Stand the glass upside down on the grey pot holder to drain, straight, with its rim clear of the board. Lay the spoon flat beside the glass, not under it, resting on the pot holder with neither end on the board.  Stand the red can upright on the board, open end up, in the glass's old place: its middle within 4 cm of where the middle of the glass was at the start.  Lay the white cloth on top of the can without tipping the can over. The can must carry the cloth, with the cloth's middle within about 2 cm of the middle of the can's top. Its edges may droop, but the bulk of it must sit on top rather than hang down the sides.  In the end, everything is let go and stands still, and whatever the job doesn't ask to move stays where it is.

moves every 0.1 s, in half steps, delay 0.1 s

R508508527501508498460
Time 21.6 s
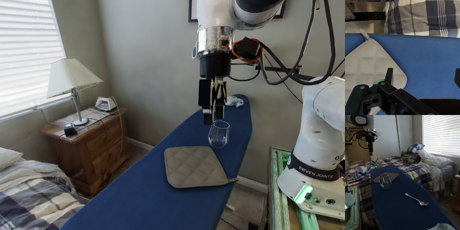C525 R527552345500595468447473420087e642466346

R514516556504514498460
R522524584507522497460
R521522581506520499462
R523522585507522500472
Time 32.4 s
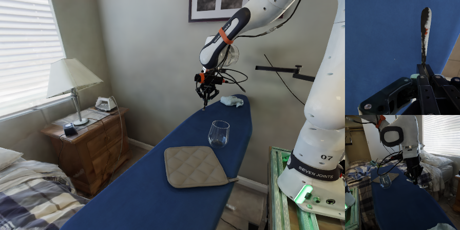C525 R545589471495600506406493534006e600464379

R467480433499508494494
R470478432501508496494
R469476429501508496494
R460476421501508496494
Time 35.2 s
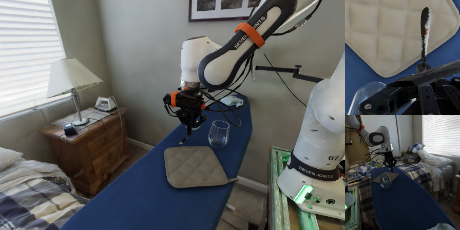C525 R517590395499600505416496554006e610460355

R519504428502510504494
R526510428502510504494
R533516428501510506494
R539524420501510506494
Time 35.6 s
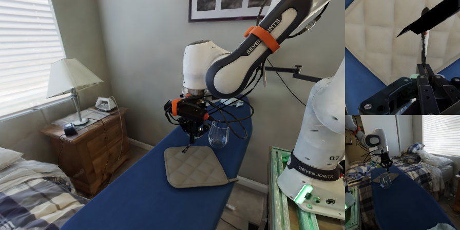C525 R519593384499600505418496557006e612460352

R533516435502508504494
R531526446502508504494
R524530458500510503494
R521536463499510504494
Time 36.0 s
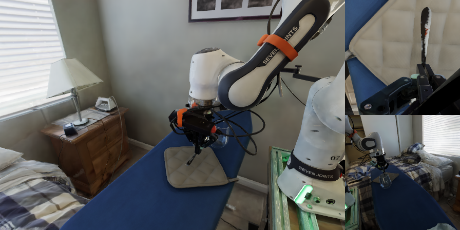C525 R523598375498600506419496559006e614460350

R517534468500508503494
R509534477499506502494
R504532483
R501530491
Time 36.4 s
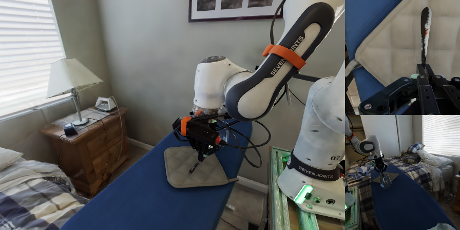C525 R525603371498600506421495561006e612460350

R500528493
R501526496
R501524498
R500522503
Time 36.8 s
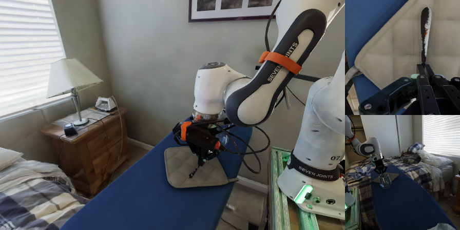C525 R525607370497600505421495562006e608460352

R501520506
R503514507
R503508507
R503504507
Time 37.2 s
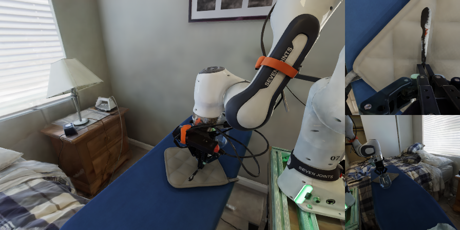C525 R525609370498600504422496562006e605460353

R503500507
R503500507
R501500506
R502500504
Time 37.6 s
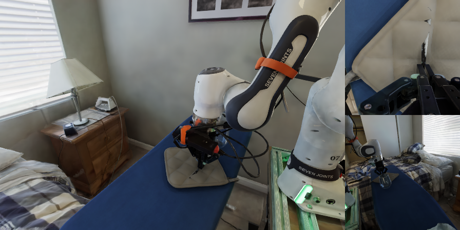C525 R525610370498600505422495562006e605460354

hold
hold
hold
hold
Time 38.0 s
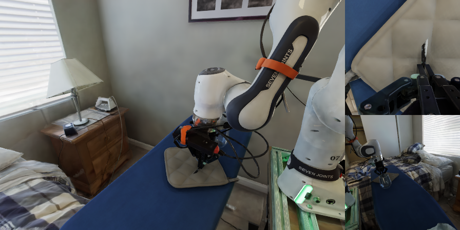C525 R525610370498600505422495562006e605460354

hold
R500498500500502500524
R500498500500502500524
R500498500500500500523
R500498500500500500514
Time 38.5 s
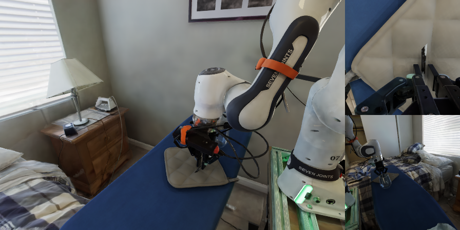C525 R525610370498600505422495563021e605460354

hold
hold
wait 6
R505456503487498508500
R509414504475494519500
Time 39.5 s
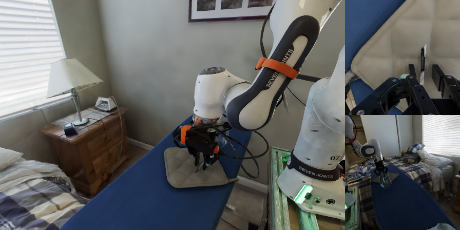C525 R525609370497600505422495563030e607460353

R524384522463490525540
R537366534458488532540
R556374549454486534540
R565388558453486535540
